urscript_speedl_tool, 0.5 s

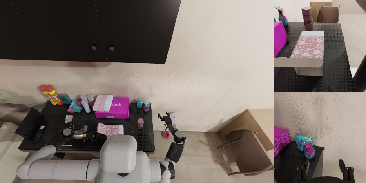R 269 955 572, -27 28 92, 96 1 28, 70. L -325 1105 409, 84 53 13, 15 1 -99, 27. Camera 1167, 2 75 66, 100 -3 0

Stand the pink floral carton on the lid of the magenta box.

speedl(in_tool([0.000, 0.000, 0.000, 0.00, 0.00, 0.00]), a=5) # right
rq_move(0) # right
speedl(in_tool([0.014, 0.003, 0.051, -0.04, 0.05, 0.01]), a=5) # left
rq_move(160) # left
